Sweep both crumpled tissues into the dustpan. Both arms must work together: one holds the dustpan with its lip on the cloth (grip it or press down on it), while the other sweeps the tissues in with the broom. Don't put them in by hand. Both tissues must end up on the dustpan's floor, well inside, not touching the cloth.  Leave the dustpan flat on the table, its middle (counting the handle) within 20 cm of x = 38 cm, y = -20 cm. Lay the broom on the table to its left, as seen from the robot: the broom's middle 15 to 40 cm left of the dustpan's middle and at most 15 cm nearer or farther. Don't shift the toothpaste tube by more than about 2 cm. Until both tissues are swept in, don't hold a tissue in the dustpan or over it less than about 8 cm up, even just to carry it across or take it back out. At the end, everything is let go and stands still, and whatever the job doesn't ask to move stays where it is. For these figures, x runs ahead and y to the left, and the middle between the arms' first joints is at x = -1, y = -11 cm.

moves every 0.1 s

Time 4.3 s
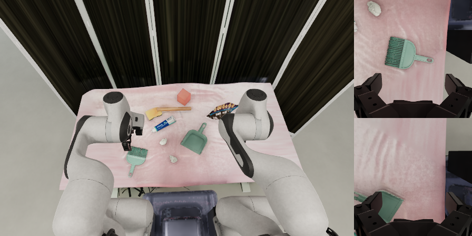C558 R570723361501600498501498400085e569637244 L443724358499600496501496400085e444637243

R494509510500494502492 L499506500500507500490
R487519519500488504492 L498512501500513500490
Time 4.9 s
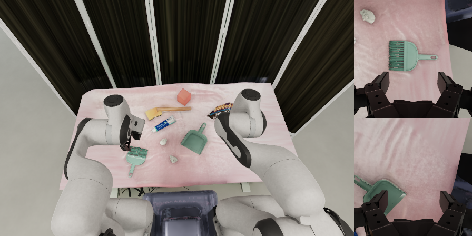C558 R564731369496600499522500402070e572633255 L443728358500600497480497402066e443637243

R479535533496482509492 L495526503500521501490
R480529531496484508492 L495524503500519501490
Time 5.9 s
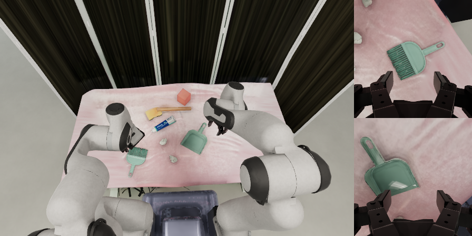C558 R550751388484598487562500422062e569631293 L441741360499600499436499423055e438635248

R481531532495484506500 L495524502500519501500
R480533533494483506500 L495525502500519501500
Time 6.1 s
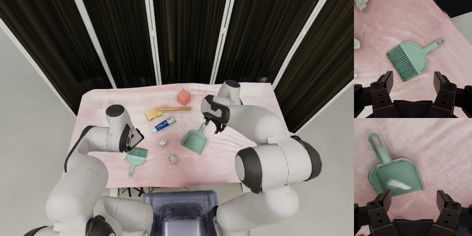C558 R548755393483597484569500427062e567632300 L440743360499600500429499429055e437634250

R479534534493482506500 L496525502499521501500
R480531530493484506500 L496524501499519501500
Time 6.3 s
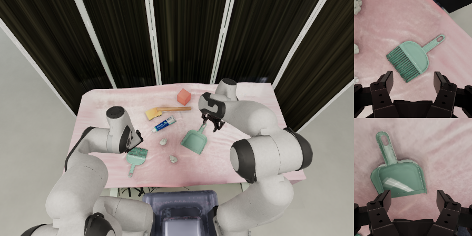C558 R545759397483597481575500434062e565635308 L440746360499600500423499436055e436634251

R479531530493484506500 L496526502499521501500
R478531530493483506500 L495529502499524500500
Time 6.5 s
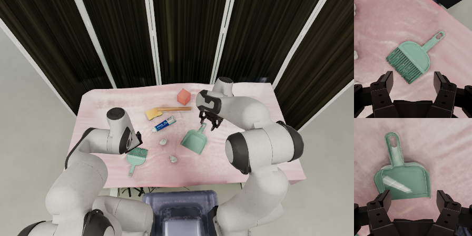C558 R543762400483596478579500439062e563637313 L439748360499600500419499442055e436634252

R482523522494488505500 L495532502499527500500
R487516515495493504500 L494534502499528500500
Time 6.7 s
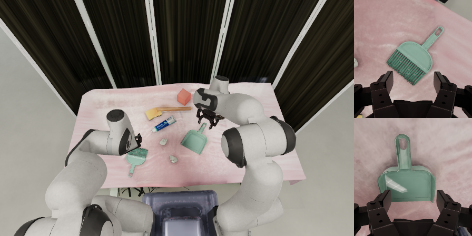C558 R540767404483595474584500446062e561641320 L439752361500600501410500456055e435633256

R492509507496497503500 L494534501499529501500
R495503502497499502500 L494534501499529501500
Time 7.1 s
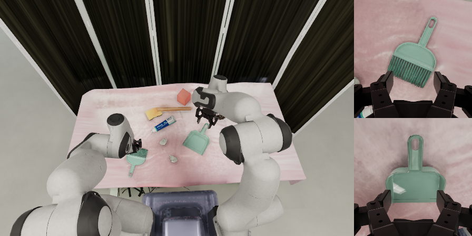C558 R540768405483595472585500447062e561643323 L437760361501600501401501484055e433631262

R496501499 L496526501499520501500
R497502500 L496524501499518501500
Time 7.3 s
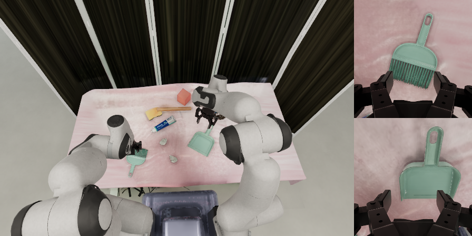C558 R539768405482594471585500447062e561643323 L437763361501600501400501494055e433631266

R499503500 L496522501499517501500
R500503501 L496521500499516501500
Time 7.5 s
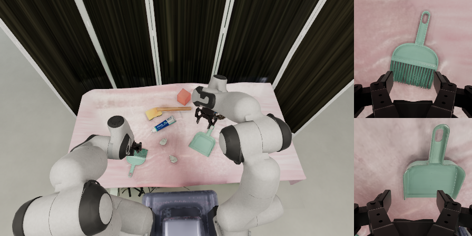C558 R539768405482594471585500447062e561643323 L437765362501600501400501502055e433631268

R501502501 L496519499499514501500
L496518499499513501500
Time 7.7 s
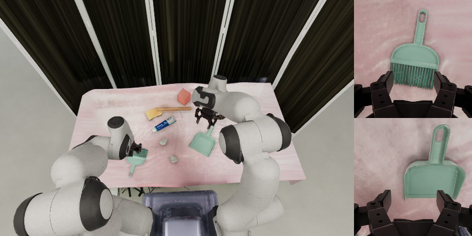C558 R539768405482594471585500447062e561643323 L437766362501600501400501508055e433630270

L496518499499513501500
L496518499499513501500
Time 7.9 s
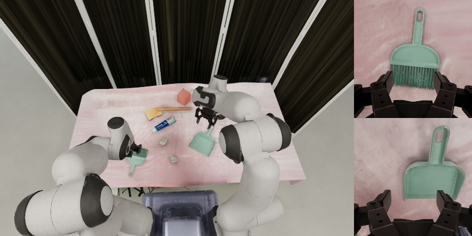C558 R539769405482594471585500447062e561643324 L436768362502600501401502514055e433630272

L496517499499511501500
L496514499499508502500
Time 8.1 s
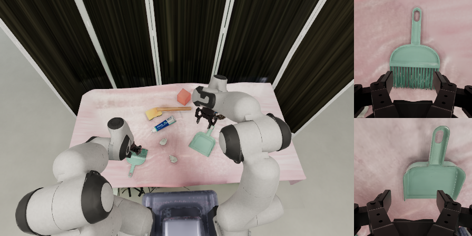C558 R539768405482594471585500447062e561643324 L436769362502600501402502518055e433630273

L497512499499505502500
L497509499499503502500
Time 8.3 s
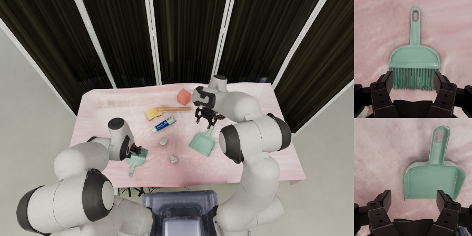C558 R539768405482594471585500447062e561643324 L436770362501600500402501520055e433630274

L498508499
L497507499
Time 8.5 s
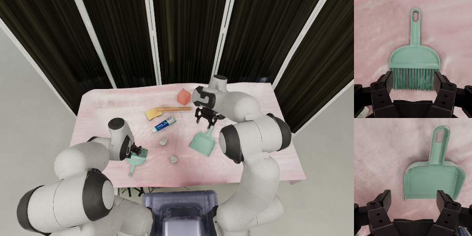C558 R539768405482594471585500447062e561643324 L436770362501600500402501520055e433630275

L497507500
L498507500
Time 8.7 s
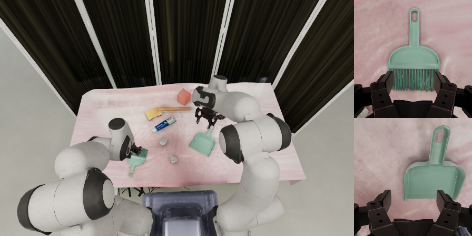C558 R539768405482594471585500447062e561643324 L436771362501600500402501521055e433630275

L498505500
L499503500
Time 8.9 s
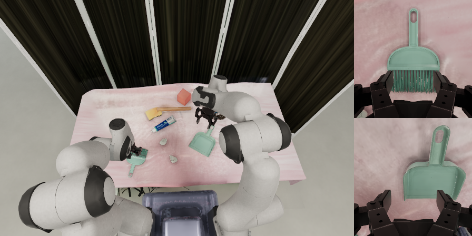C558 R539768405482594471585500447062e561643324 L436772362500600500402500522055e433630277

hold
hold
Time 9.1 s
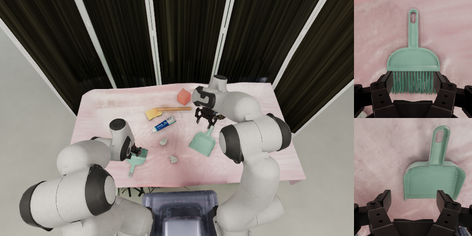C558 R539768405482594471585500447062e561643324 L436772361500600499402500522055e434630277

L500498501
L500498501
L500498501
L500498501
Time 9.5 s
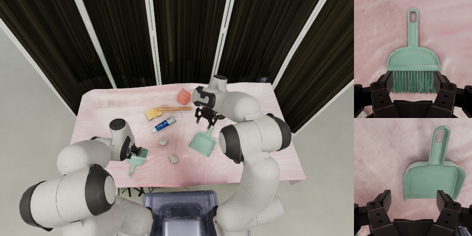C558 R539768405482594471585500447062e561643324 L435772362500600499402500522055e434630277

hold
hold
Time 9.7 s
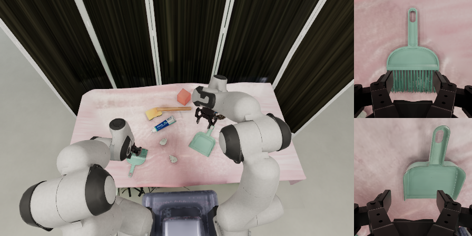C558 R539768405482594471585500447062e561643324 L435772362500600500402500522055e434630277

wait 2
R511501501 L497501487
R523502503 L495503476
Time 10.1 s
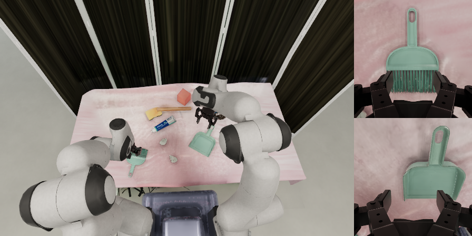C558 R540768405482594471585500447062e561643324 L435772361499600499403499523055e434630277

R534511504 L492512465
R541520505 L492519458
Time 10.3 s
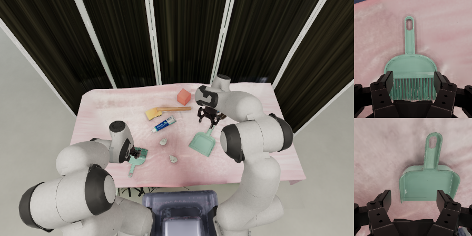C558 R542769406481594471585501447062e562643324 L434774359498600498403499524055e434630277

R534521504 L496516465502497497500
R526532504 L500522472503497497500
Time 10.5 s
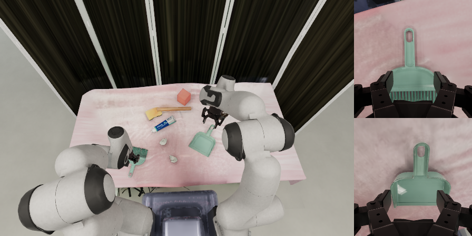C558 R550771406480594471584501446062e564644325 L432778352499600498403499524055e433630277

R517538505 L501526481503497498500
R511540507 L500529485502498499500
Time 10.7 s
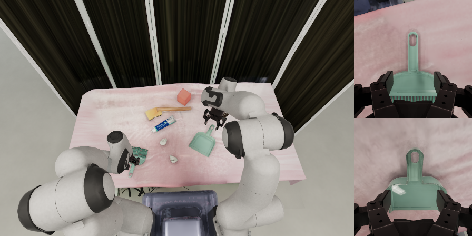C558 R552775406481593470584500446062e564646328 L433781350501600500403501523055e433630278

R507539507 L498532489
R505534507 L496531492
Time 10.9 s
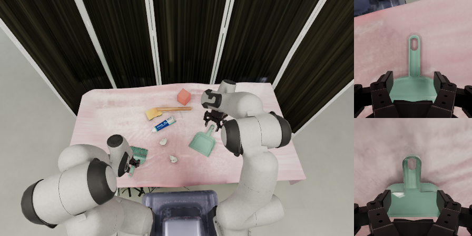C558 R553780406481593470585499447062e564648330 L433784349501600501402501522055e434630282

R503528508 L497528495
R502523509 L498525496
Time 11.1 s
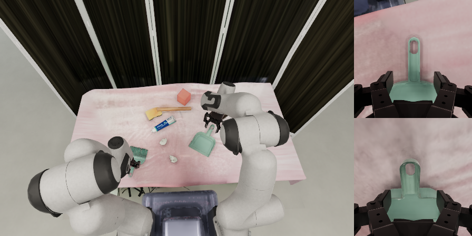C558 R553784405482593469585499447062e564649332 L433788348501600501403501522055e436631289

R502519509 L498520497
R501517509502499500500 L497517498
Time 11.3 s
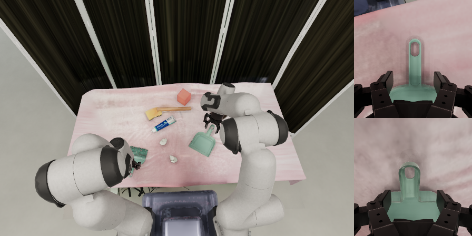C558 R553785405482593469585499447062e563650333 L433790348501600500403501522055e438631293

R501517509 L497515499
R501517509 L497514499
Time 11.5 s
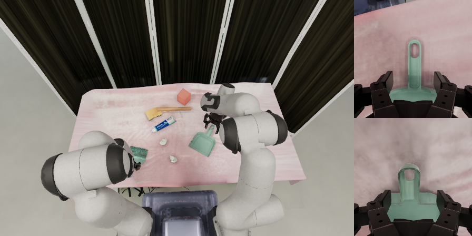C558 R554786405482593469585499447062e563651333 L433792348502600501402502522055e440632297

R501518509 L498514500
R501516509 L498512500
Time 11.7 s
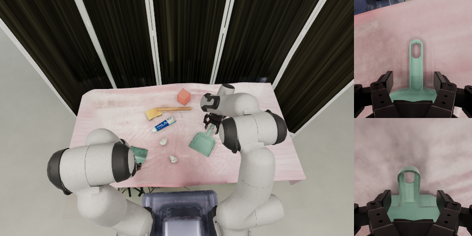C558 R554788406482593469585499447062e563651334 L434793348501600501403501523055e442632299

R500513509 L495510499
R500510509 L493507499
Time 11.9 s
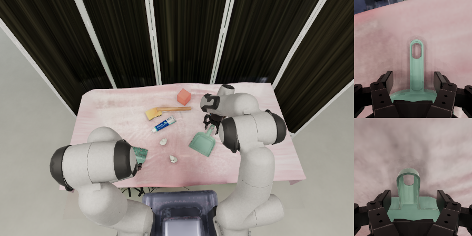C558 R554789406482593469585499447062e563652334 L434794348500600500403500523055e443633301

R500509509 L494505499
R500508508 L496504500
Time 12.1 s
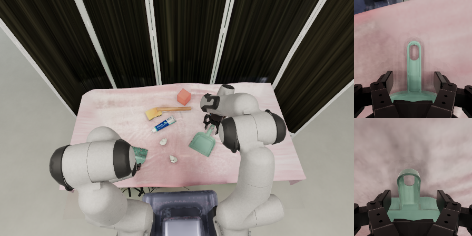C558 R554789406482593469585499448062e563652335 L433794347500600500403500523055e442633301

R500508508 L498504500
R500508507 L499503500
